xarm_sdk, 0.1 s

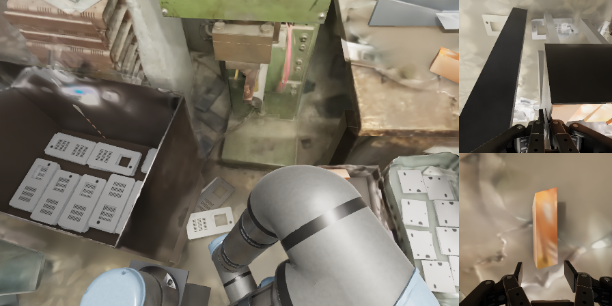R 847 -579 100, 4 7 -100, 86 -51 0, 62. L 95 -191 -98, 11 -64 -76, 99 17 0, 6. Camera 60 57 762, 45 14 -88, 18 -98 -7
right.set_servo_cartesian([847.2, -579.2, 99.8, -180.0, -4.9, 59.6])
right.set_gripper_position(597)
left.set_servo_cartesian([94.7, -190.8, -98.2, -179.9, 40.3, 99.7])
left.set_gripper_position(55)

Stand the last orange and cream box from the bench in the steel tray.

right.set_servo_cartesian([847.2, -581.3, 97.6, -180.0, -4.8, 59.6])
right.set_gripper_position(600)
left.set_servo_cartesian([94.6, -190.8, -98.2, -179.8, 40.3, 99.7])
left.set_gripper_position(0)
